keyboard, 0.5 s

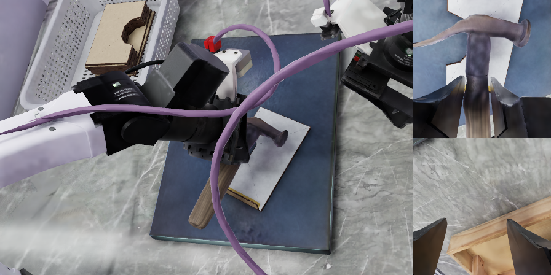R 104 576 340, -26 95 15, 55 2 84, 72. L -147 621 317, 34 88 33, 88 -18 -43, 30. Camera 717, -26 84 47, 95 30 0

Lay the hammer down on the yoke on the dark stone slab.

L> d5 f17 s1 q2 x30
